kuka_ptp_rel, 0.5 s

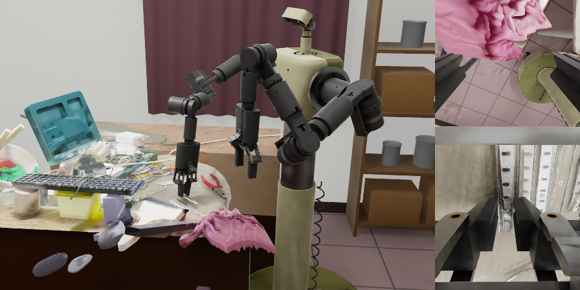R joints -25 103 32 -47 43 90 -57, 481 -45 33, 14 4 -99, 95 29 14, 15. L joints -156 -69 122 -103 -69 139 -61, 419 410 293, 2 -1 -100, 1 -100 1, 78. Camera 949 1611 857, -32 -88 -34, -94 35 0

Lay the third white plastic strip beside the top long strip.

R: PTP_REL {A1 -0.29, A2 1.02, A3 0.01, A4 2.79, A5 -0.58, A6 -1.83, A7 -1.00}
R: GRIP(10.3)
